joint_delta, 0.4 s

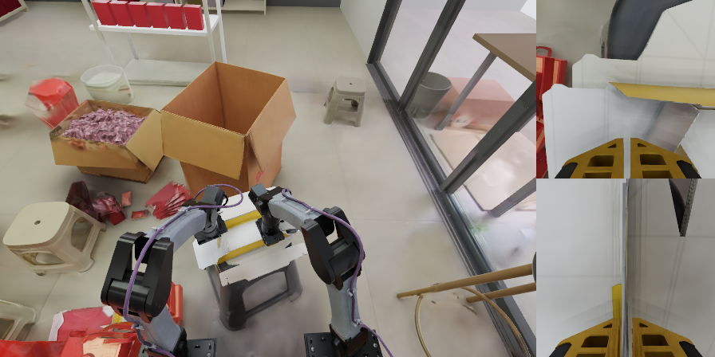R joints 29 118 84 -56 -3 100, 325 -37 525, -3 4 -100, -94 -34 1, 3. L joints -15 101 64 -40 -8 -36, 346 163 541, 24 8 -97, 38 -92 2, 0. Camera -65 -1 1345, 63 -4 -77, -5 -100 2

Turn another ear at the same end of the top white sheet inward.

R500500500500500500497 L478497481493499484500
